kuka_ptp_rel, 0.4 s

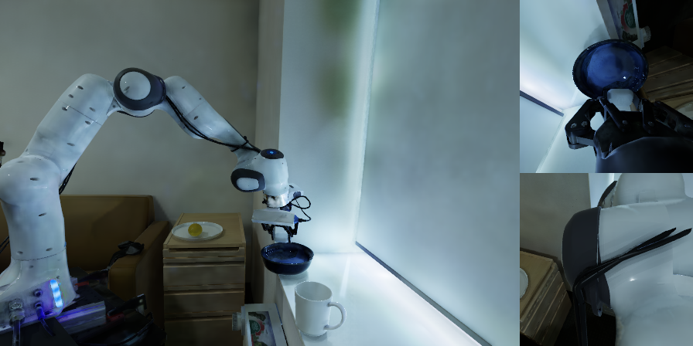R joints -24 33 -7 -105 41 148 -82, 621 -332 113, 38 11 -92, -30 96 0, 60. Camera -194 -855 477, 79 61 -13, 61 -79 2

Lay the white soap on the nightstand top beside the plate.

PTP_REL {A1 3.17, A2 -4.14, A3 0.78, A4 -7.00, A5 1.49, A6 3.95, A7 0.78}
GRIP(20.6)
